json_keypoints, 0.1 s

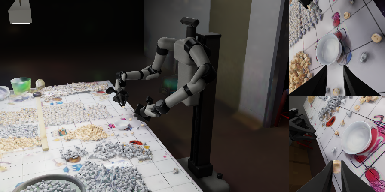R 431 -26 107, 10 91 -40, 55 -38 -74, 12. L 397 150 97, 26 -78 -57, -76 20 -62, 23. Camera 887 1715 825, -31 -89 -34, -95 33 0
{"right": {"points": [419.3, -135.3, 155.3, 422.3, -19.8, 119.1, 440.0, -32.2, 95.4]}, "left": {"points": [365.0, 242.8, 165.7, 380.4, 154.1, 83.5, 412.8, 145.5, 110.1]}}

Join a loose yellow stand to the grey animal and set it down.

{"right": {"points": [415.2, -152.1, 150.8, 418.2, -42.7, 100.4, 429.3, -51.4, 86.3]}, "left": {"points": [364.3, 235.1, 167.2, 374.2, 157.2, 74.0, 406.9, 143.3, 99.1]}}
